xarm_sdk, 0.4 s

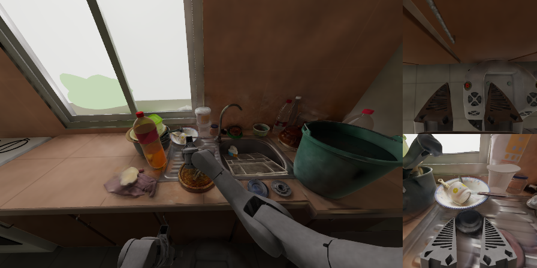R 676 146 12, 81 16 -57, 18 -98 -3, 80. L 198 228 -303, 17 0 -99, 0 -100 0, 119. Base. Camera 50 28 556, 84 4 -55, 2 -100 -3
right.set_servo_cartesian([675.9, 145.9, 12.3, -177.0, -55.3, 7.7])
right.set_gripper_position(567)
left.set_servo_cartesian([198.0, 228.2, -303.5, -179.7, -9.9, 0.0])
left.set_gripper_position(840)
base.move(0.0, 0.0, 0.0)

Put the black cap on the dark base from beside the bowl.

right.set_servo_cartesian([649.7, 139.0, 33.4, -177.7, -55.3, 8.0])
right.set_gripper_position(546)
left.set_servo_cartesian([198.0, 228.2, -303.5, -179.8, -10.0, 0.1])
base.move(0.0, -0.1, 0.0)
